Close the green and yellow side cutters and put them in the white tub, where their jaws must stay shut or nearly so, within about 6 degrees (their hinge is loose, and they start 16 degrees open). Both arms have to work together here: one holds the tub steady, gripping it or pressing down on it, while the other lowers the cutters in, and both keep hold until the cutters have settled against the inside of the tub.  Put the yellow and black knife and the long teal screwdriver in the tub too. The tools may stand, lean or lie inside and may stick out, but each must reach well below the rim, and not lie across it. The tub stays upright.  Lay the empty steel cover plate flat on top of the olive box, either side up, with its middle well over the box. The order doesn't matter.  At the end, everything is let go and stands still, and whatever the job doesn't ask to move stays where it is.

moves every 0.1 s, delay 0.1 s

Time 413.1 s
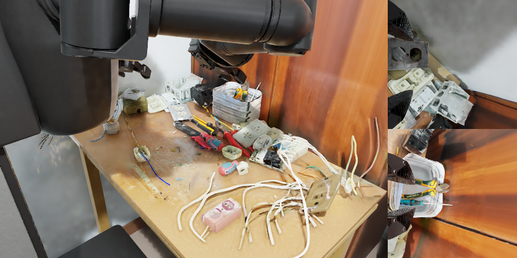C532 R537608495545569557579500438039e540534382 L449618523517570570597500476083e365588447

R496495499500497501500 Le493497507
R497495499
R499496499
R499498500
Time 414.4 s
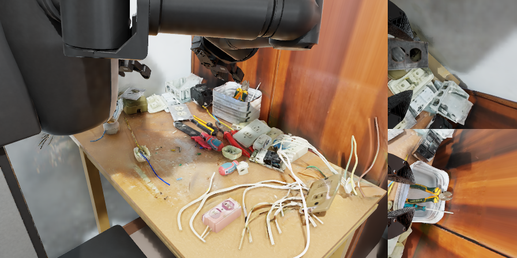C532 R533608494536571560587499450039e541530380 L449617523517570570597500476083e364588448

R489511497495482499500
R491511497495482499500
R490512496495482499500
R490512496495482499500
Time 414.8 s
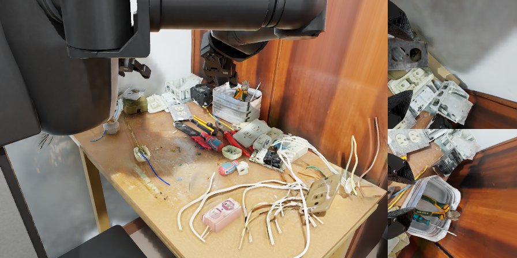C532 R527613493517576563598496479039e542525380 L449617523517570570597500476083e364588448

R488512497495482499500
R489512497495482499500
R489512497495482499500
R490512497494482499500
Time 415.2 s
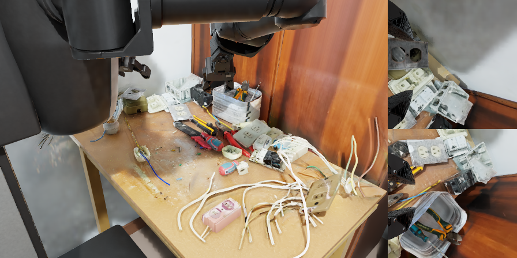C532 R521617492502580560600495503039e541522382 L449617523517570570597500476083e364588448

R489512497494482499500
R489512497495482499500
R489513496495482499500
R490512496495483499500
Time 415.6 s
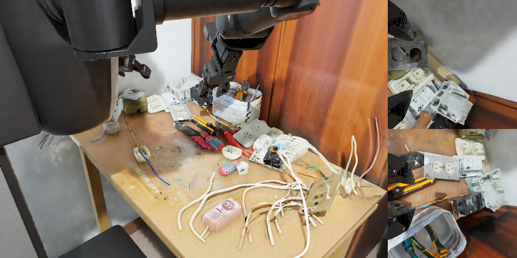C532 R515622490485585551594497533039e539519388 L449617523517570570597500476083e364588448

R494508498497490499500
R496507499498492499500
R495507498497491500500
R495506499497491500500
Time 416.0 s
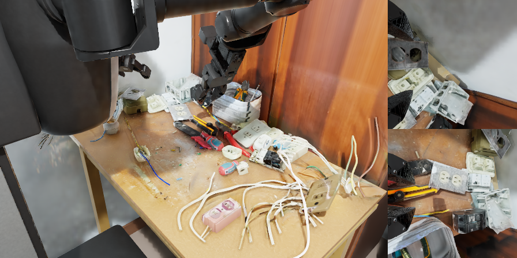C532 R512625490479586546589498546039e538519392 L449617523517570570597500476083e364588448

R497505499498493499500
R498504499499495499500
R497504499499495500500
R497505499499495500500
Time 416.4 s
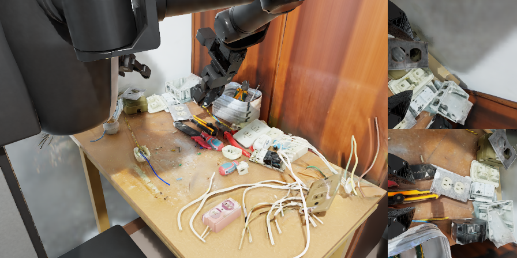C532 R510626489475588541584499554039e536518395 L449617523517570570597500476083e364588448

R497505499498494500500
R497505498498496500500
R499503500e500507499
R500502499e502507497
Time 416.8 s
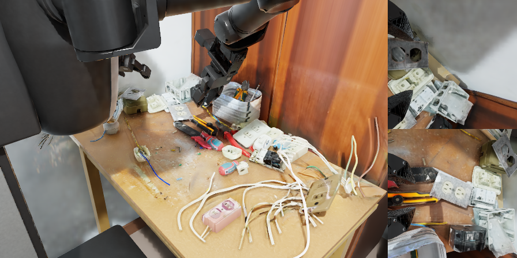C532 R509627489472588538581500559039e535519396 L449617523517570570597500476083e364588448

hold
hold
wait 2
R498514504498500498500
R497527508496500497500
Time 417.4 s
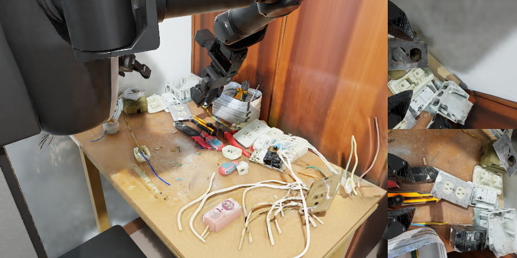C532 R509628489473589537581500559039e535521397 L449617523517570570597500476083e364588448

R495533509495500497500
R498533507495500496500
R498527506497500497500
R498522504498501498500e491523506
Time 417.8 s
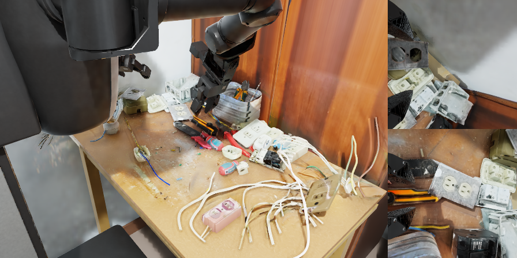C532 R507640493476592532581500559039e529528405 L449617523517570570597500476083e364588448

R500520502e493523502
R495518504
R497510503499500500473
R499503501499500500473
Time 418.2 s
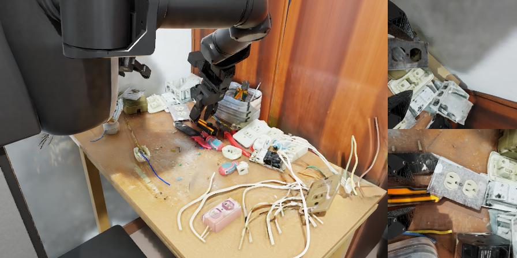C532 R507647494478593531581500559037e526534407 L449617523517570570597500476083e364588448

R501500501500500500478
R502500500500500500481
R502500500500500500481
R502500500500500500481
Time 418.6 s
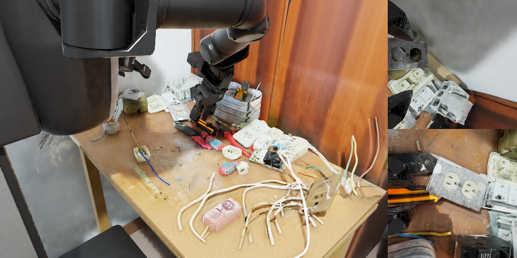C532 R507648494478593530581500559031e525535408 L449617523517570570597500476083e364588448

R504500502500505500490
R507499504500509500490
R506498504500509500490
R505497503500508500490e502509494
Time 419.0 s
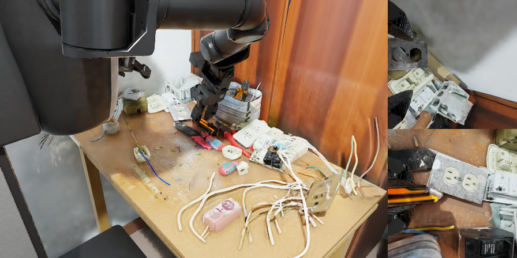C532 R509648495481593532586500551031e526535407 L449617523517570570597500476083e364588448

R502486502501504501490e507503490
R498475501502502502490
R500466501503502501490
R501462501504502502490
